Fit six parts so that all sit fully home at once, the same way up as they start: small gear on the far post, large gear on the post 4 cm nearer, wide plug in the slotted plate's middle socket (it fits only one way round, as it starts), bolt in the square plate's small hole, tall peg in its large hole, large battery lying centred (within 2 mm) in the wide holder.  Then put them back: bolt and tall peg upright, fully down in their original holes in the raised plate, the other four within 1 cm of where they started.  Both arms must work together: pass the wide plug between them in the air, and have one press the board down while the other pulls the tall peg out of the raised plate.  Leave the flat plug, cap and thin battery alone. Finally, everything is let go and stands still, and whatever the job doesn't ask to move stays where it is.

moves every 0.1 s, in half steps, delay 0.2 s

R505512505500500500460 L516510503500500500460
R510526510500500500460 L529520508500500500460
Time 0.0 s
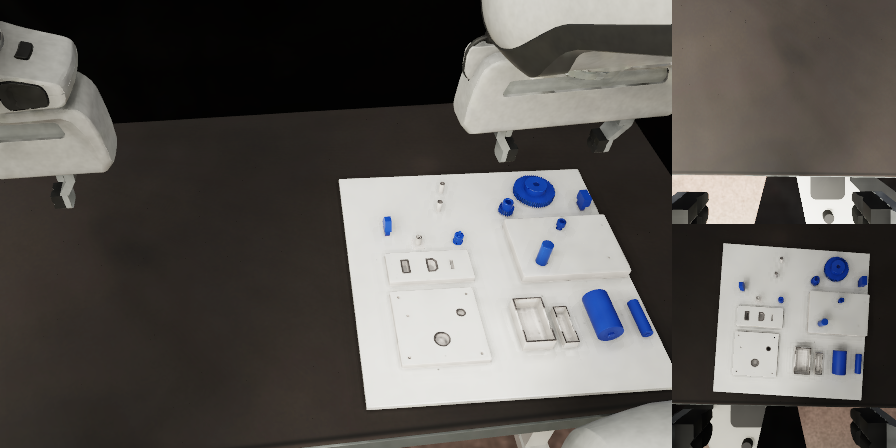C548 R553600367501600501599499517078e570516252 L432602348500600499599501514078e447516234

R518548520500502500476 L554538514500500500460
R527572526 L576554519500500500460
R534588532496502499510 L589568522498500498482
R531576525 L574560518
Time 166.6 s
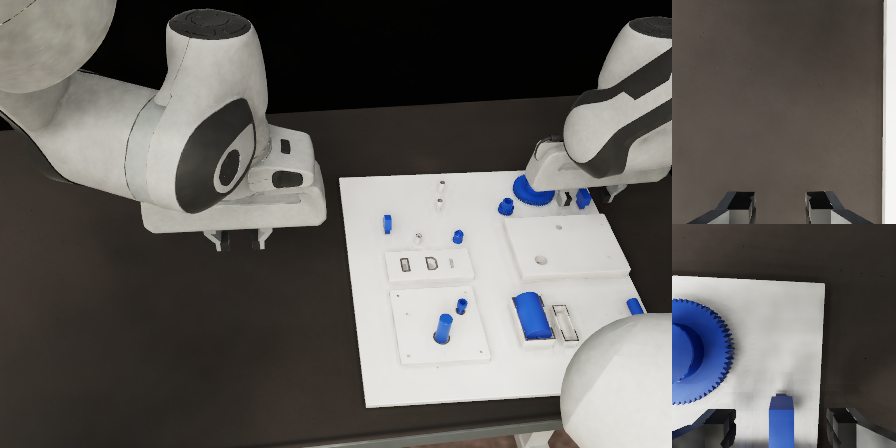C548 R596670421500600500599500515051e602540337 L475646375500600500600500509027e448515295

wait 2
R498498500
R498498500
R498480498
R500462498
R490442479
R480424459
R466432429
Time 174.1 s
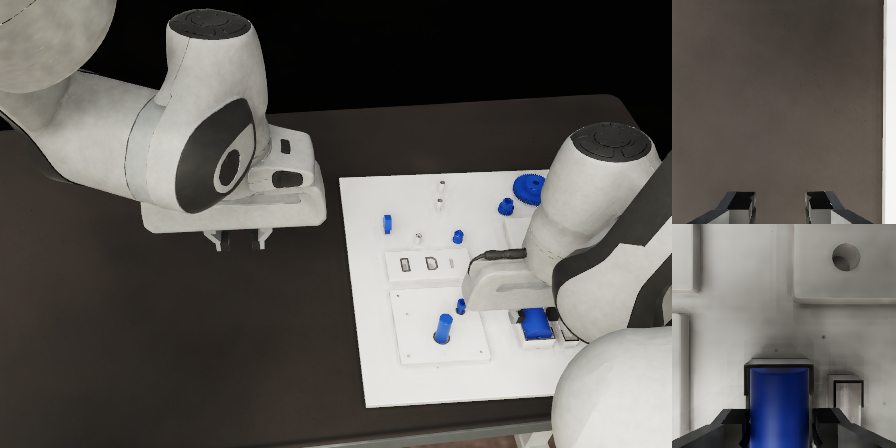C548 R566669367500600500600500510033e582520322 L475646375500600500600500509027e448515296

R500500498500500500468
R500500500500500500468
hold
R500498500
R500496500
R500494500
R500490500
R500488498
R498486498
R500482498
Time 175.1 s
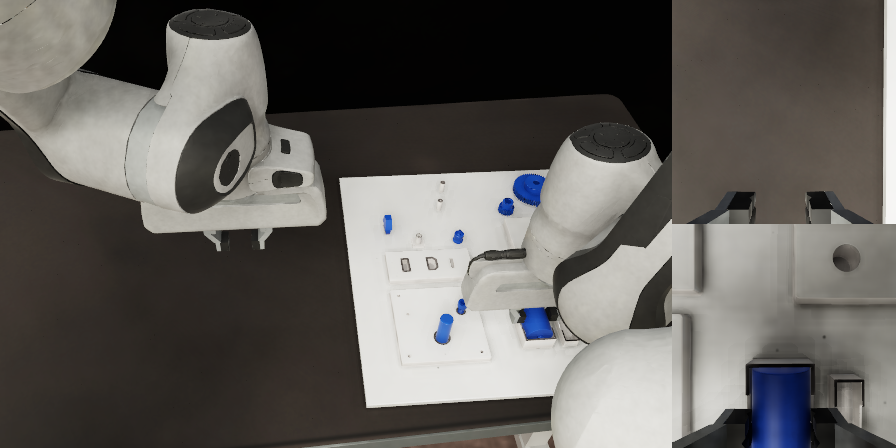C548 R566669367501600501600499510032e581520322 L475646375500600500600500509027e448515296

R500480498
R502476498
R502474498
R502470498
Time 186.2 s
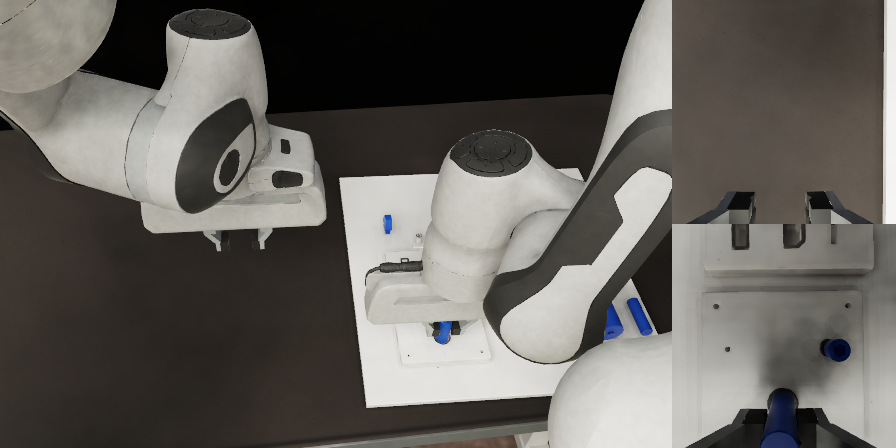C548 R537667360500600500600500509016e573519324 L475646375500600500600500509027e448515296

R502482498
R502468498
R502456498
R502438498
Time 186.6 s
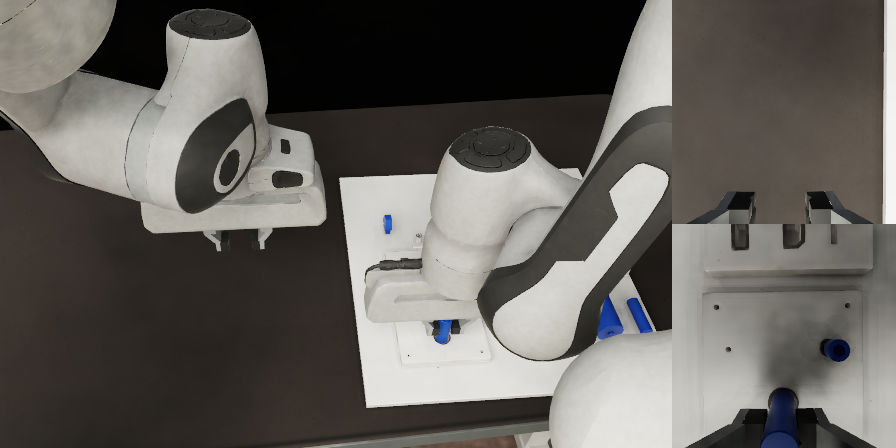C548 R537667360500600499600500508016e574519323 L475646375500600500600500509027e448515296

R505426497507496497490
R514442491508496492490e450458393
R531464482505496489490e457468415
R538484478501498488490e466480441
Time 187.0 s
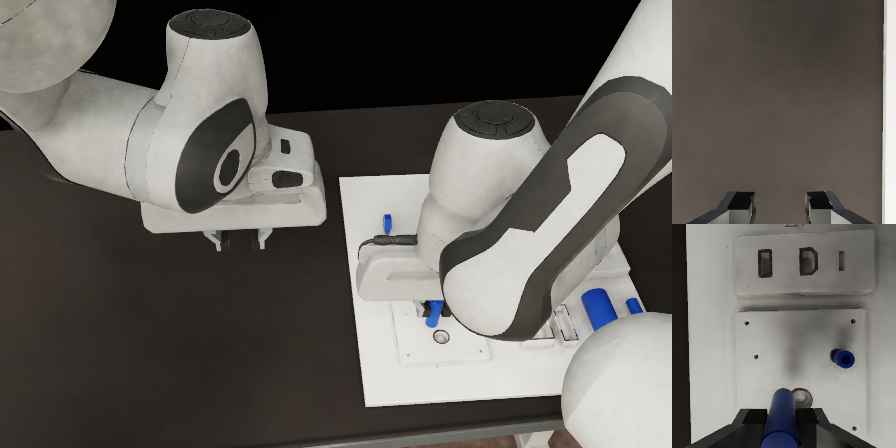C548 R533659363495600499600505508016e573516316 L475646375500600500600500509027e448515296

R536498477500498490490
R531506480498500491490
R525512481497500493490
R518514481497500493490
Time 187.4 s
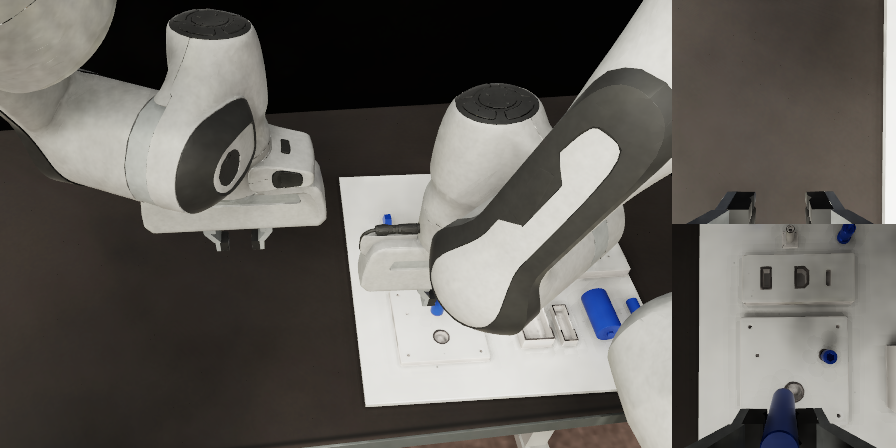C548 R534655363498600501600502509016e571513307 L475646375500600500600500509027e448515296

R516514483
R516514483
R515512487
R510508492
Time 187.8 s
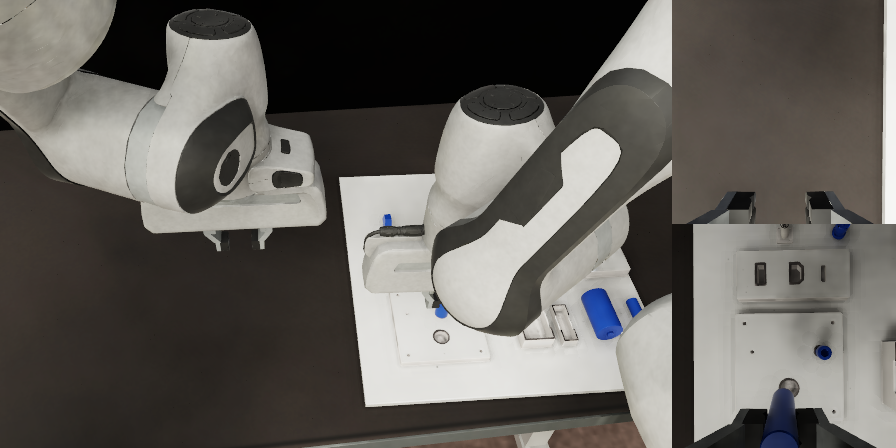C548 R535655362498600500600502509016e571512307 L475646375500600500600500509027e448515296

R502504498
hold
R496498501
hold
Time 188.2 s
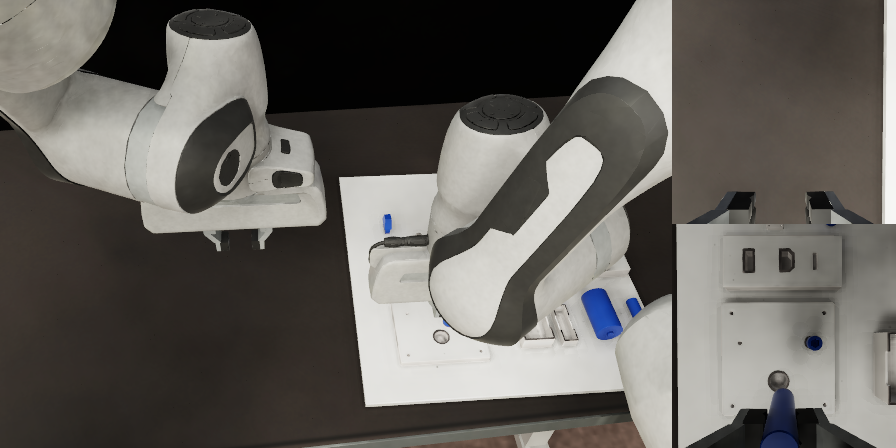C548 R537657360501600500600499509016e567512306 L475646375500600500600500509027e448515296

hold
hold
hold
R508496508
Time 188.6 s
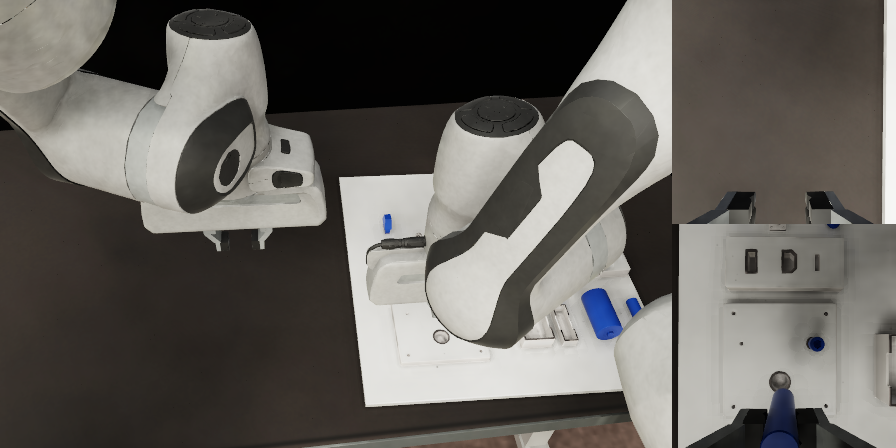C548 R537657360502600500600498510016e566512306 L475646375500600500600500509027e448515296

R517494516
R537492535
R554492553499496504490
R561492560
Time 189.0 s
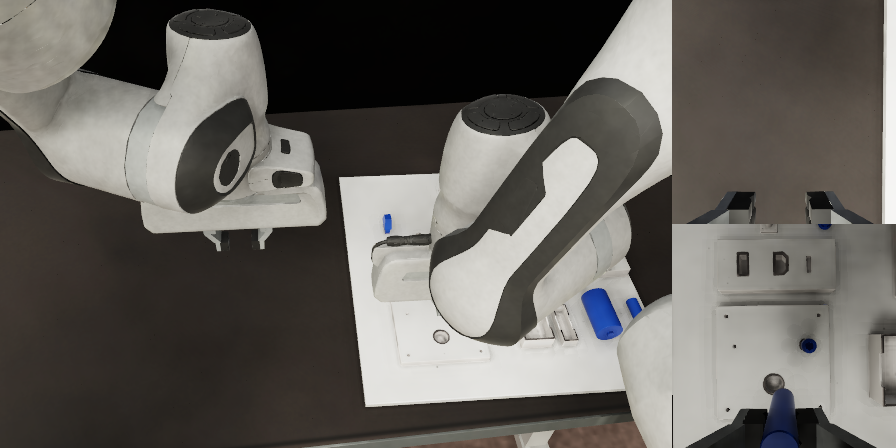C548 R539656361502600501600498508016e567512306 L475646375500600500600500509027e448515296

R564494565
R560496562497498505490
R556500561497498505490
R558502562495496505490
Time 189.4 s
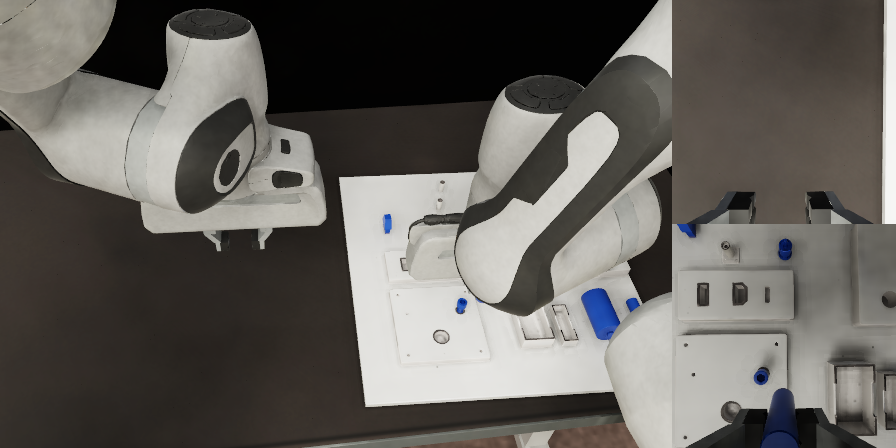C548 R550655369502600503600498508016e570512307 L475646375500600500600500509027e448515296

R562506563494496507490
R562510563492496507490
R564512563492496507490
R559516560492496507490
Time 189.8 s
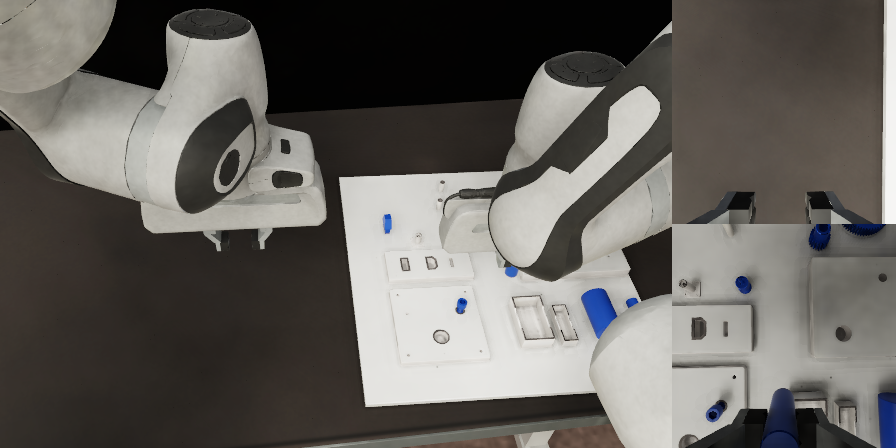C548 R560654378502600504600498508016e576514310 L475646375500600500600500509027e448515296

R550518554495496505490
R538518543495496505490
R526528532493496505490
R518534522493494503490
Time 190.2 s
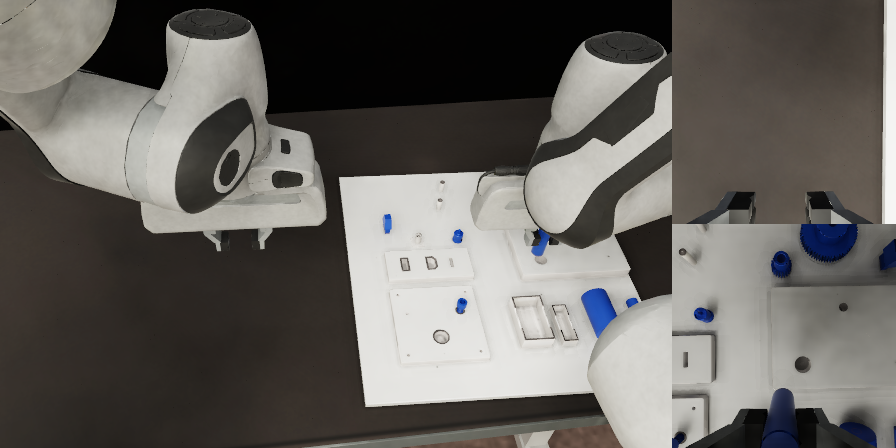C548 R570654387500600504600499507016e585517313 L475646375500600500600500509027e448515296

R515538518494494501490
R511540515494496501490
R508534512494500501490
R504532509
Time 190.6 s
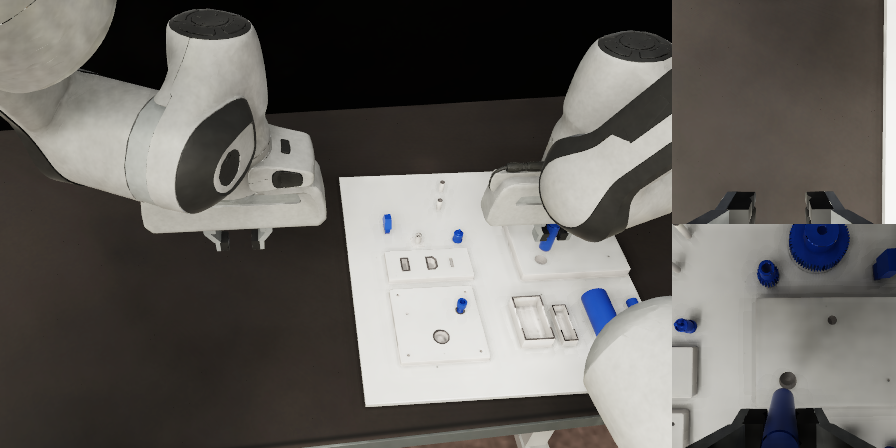C548 R573656390499600504600500509016e590519316 L475646375500600500600500509027e448515296

R503530507
R501528504
R501528504
R501526504
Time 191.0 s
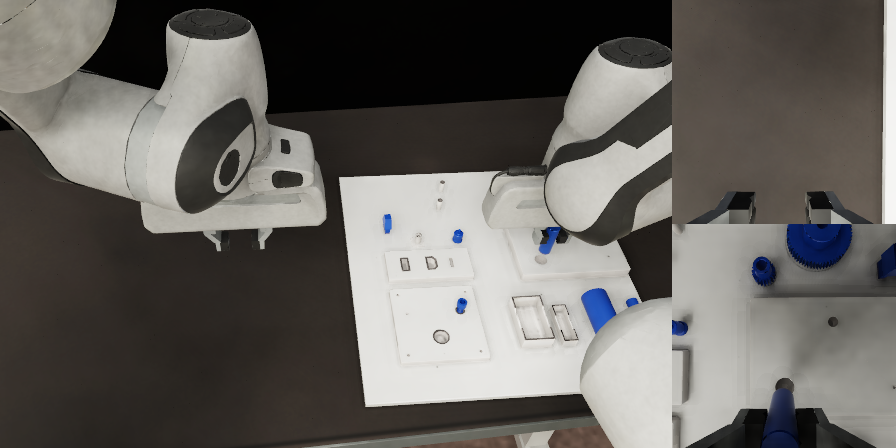C548 R573659391499600503600501509016e592521318 L475646375500600500600500509027e448515296

R501524504
R501524504
R501522504
R501522504
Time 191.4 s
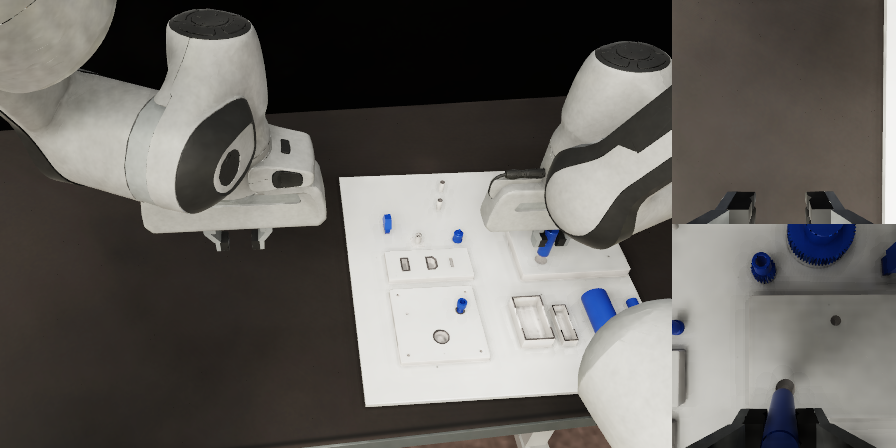C548 R573660391499600503600501509016e593522319 L475646375500600500600500509027e448515296

R503520505
R503520505
R503520505
R501520504
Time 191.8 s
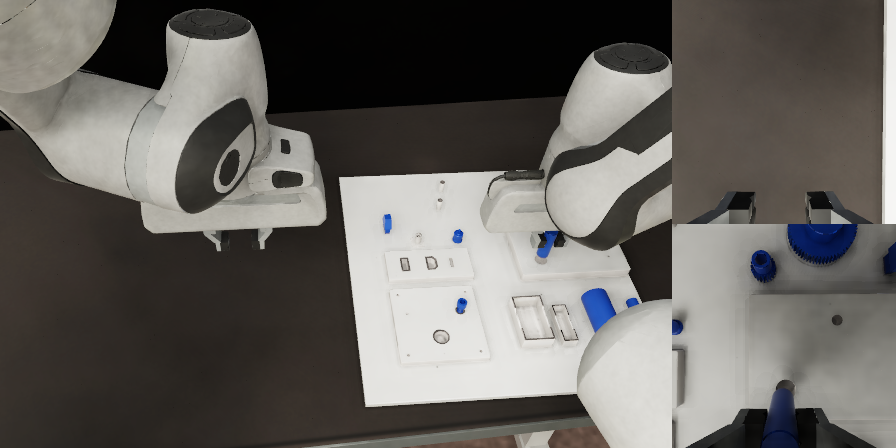C548 R573660391499600503600501509016e593522320 L475646375500600500600500509027e448515296

R501520504
R500516502
R502510502
hold
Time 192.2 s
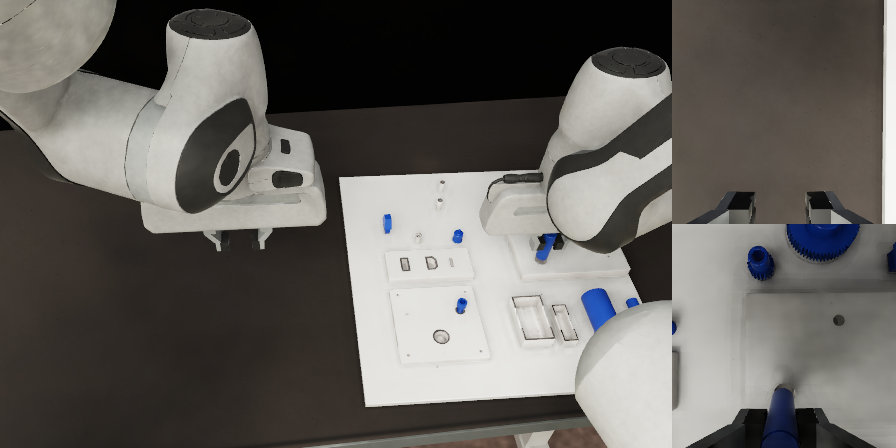C548 R573662391499600502600501509016e594524321 L475646375500600500600500509027e448515296

hold
R502494498
R500494498
R501494496
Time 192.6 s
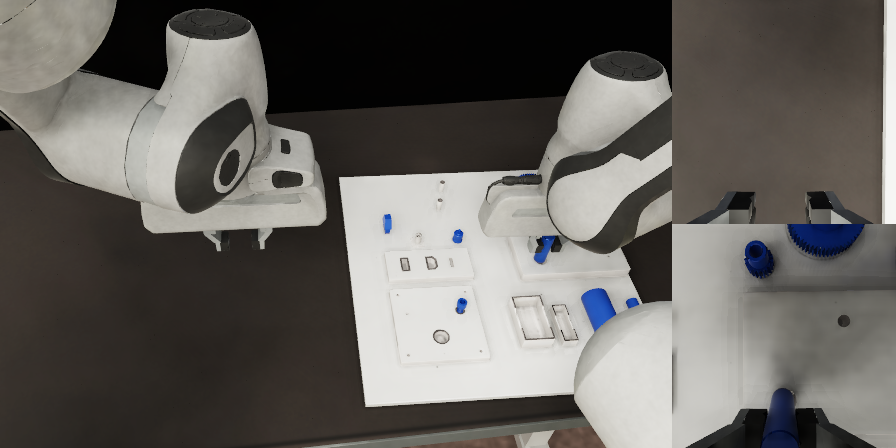C548 R573664392498600501600502509016e596525323 L475646375500600500600500509027e448515296

R501494496
R503494497
R503494497
R503494497
R503494497
R501494496
R501494496
R499496496
R497498495
R497500495
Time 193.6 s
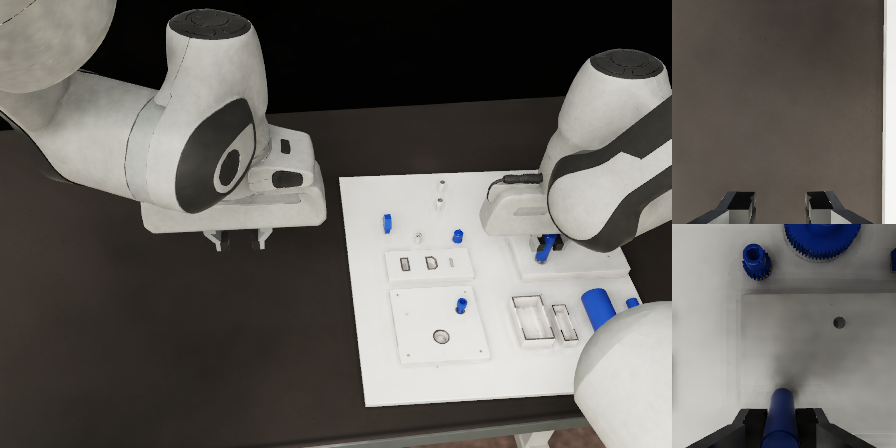C548 R574663392499600502600501509016e596525322 L475646375500600500600500509027e448515296

R497500495
hold
hold
hold
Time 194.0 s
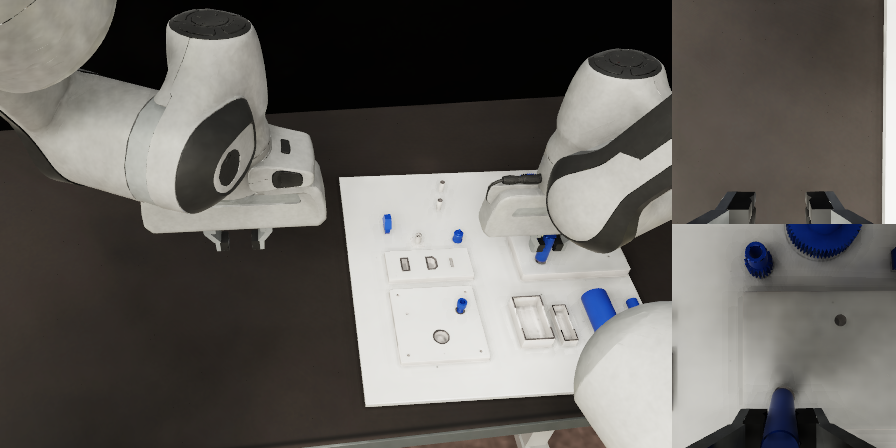C548 R573663391500600501600500509016e595524322 L475646375500600500600500509027e448515296

hold
R502502500
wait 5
R502504500
R500504500
R500504502
R500504502
R500504502
R500504502
R500504502
R498504502
R498504502
R496504501
R496504501
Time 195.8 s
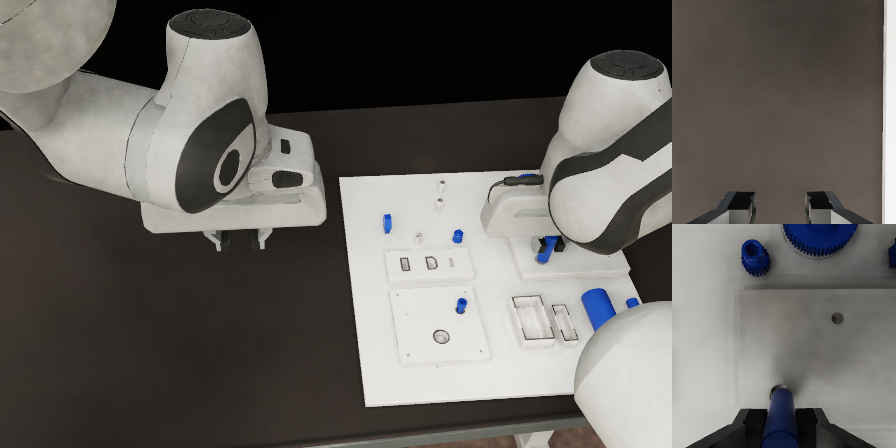C548 R574663391500600501600500509016e595524322 L475646375500600500600500509027e448515296

R496504501
R496502501
hold
hold
hold
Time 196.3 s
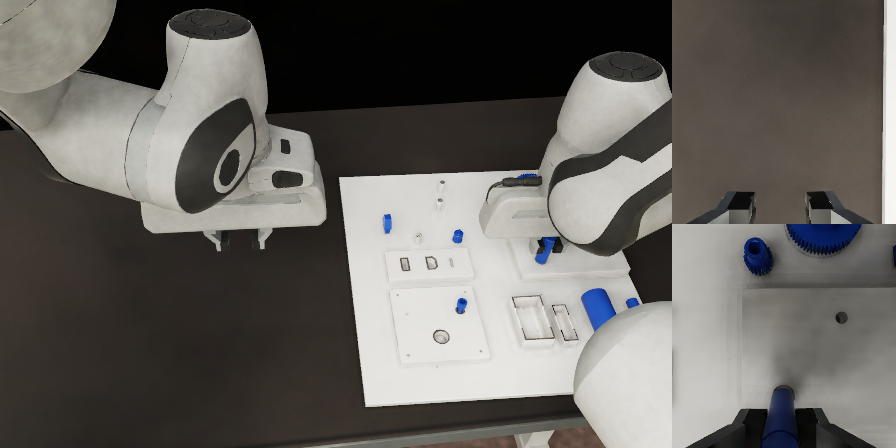C548 R573664391499600501600501509016e595524322 L475646375500600500600500509027e448515296

hold
hold
R502500502
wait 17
R500502500
hold
hold
R500502502
hold
R500504500
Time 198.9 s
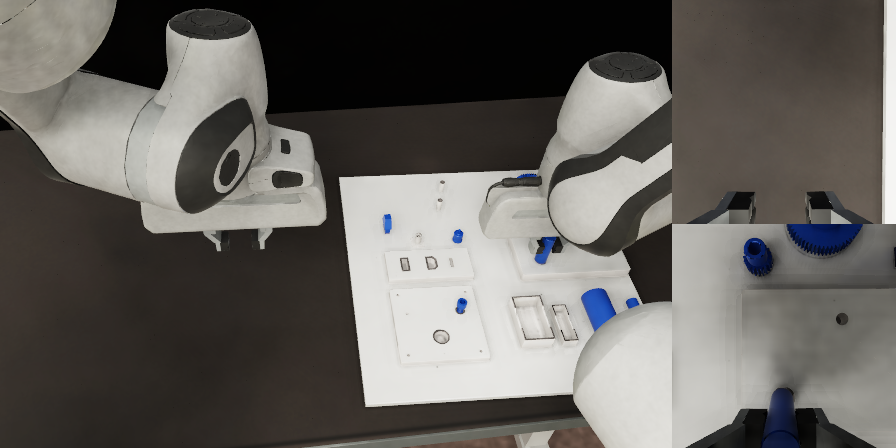C548 R574664391499600501600501509016e595525323 L475646375500600500600500509027e448515296

R500504500
R500506500
R500506500
R500506500
R500506498
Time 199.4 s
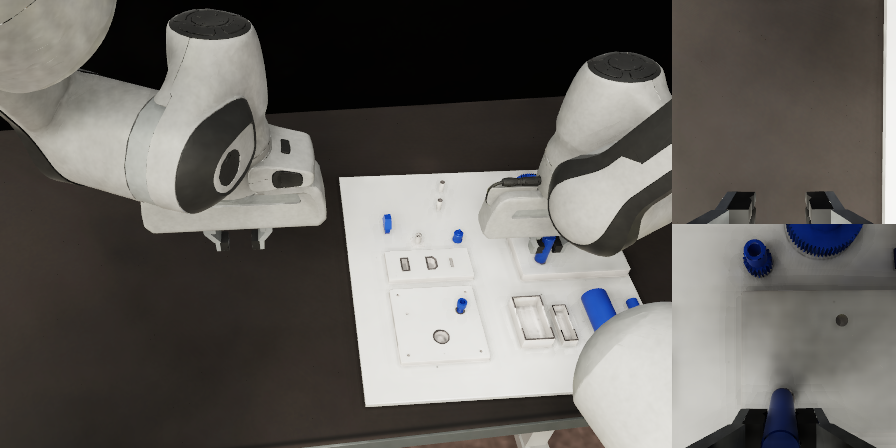C548 R574664391500600502600500509016e595525323 L475646375500600500600500509027e448515296

R500506498
R500506498
R500506498
R500506498
R500506498
R500498498
R500490498
R500480498
R500470498
R500460498
R503452495
R508452492
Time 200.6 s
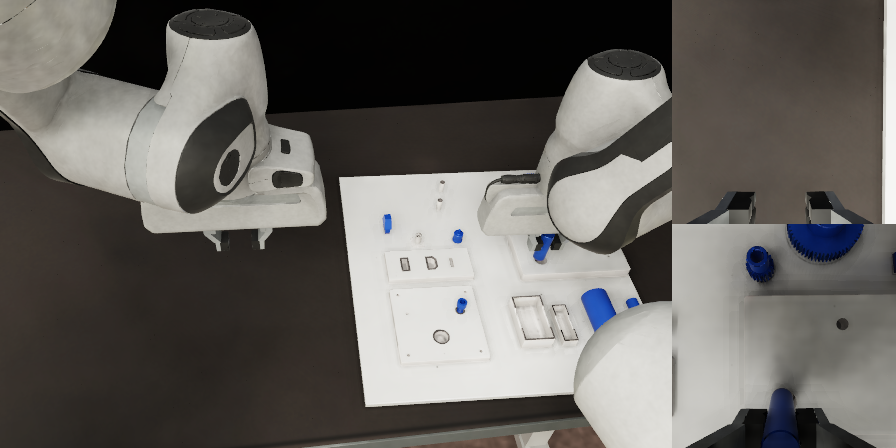C548 R573663392499600502600501509016e596525322 L475646375500600500600500509027e448515296

R509454486
R510466482
R509476477
R507484475
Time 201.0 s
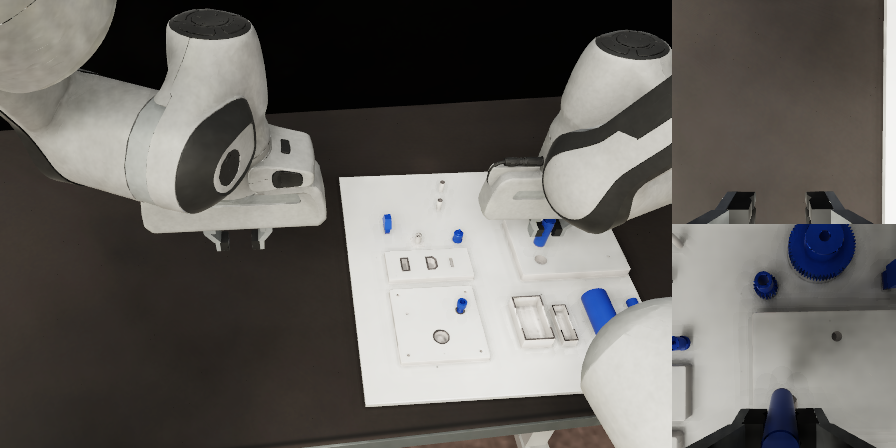C548 R573658394497600503600502508016e595523319 L475646375500600500600500509027e448515296

R506488473
R506488475
R506488475
R507488479
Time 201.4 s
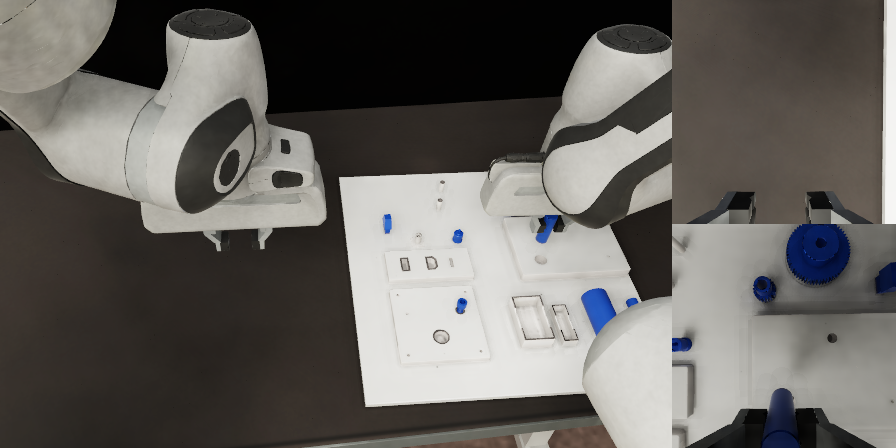C548 R573657394498600503600502508016e594522318 L475646375500600500600500509027e448515296

R505490485
R504492493
R502496498
hold
